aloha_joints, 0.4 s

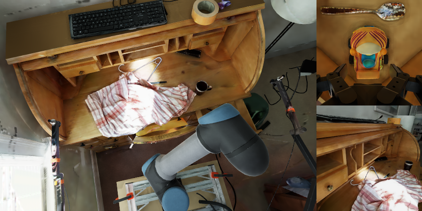R joints -252 -52 125 -166 -88 -27, 287 -416 90, 4 -3 -100, -70 -71 0, 80. Camera 153 36 1260, 32 -9 -94, -26 -96 0
[-4.390, -0.914, 2.187, -2.891, -1.544, -0.467, 0.94]

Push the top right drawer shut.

[-4.409, -1.019, 2.214, -2.834, -1.531, -0.539, 0.94]
